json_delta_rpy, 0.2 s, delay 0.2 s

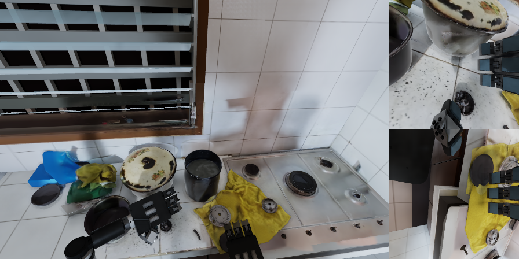R 299 -152 23, 9 -17 -98, -86 48 -16, 87, tips -112 -51 140, -139 -148 133, -114 -169 136, -89 -188 130. L 418 138 68, 34 30 -89, 91 -37 22, 67, tips -110 58 136, -127 135 137, -100 152 137, -75 171 129. Base. Camera 39 2 823, 79 0 -61, 1 -100 1

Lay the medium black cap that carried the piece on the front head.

{"right": {"position": {"x": 6.4, "y": 2.8, "z": 6.6}, "rotation": {"roll": -0.1, "pitch": 0.3, "yaw": -0.4}, "grip": 0.75}, "left": {"grip": 0.58}}
